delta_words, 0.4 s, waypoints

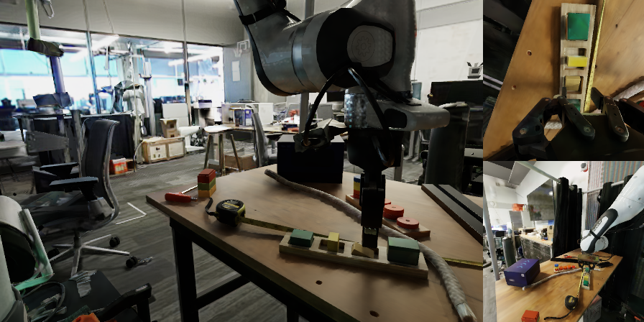R 194 216 429, 0 100 0, 38 0 92, 43. Camera 257, -1 21 98, 100 3 0

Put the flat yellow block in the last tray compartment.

R left 20 up 135 near 15 cw 1 open 37
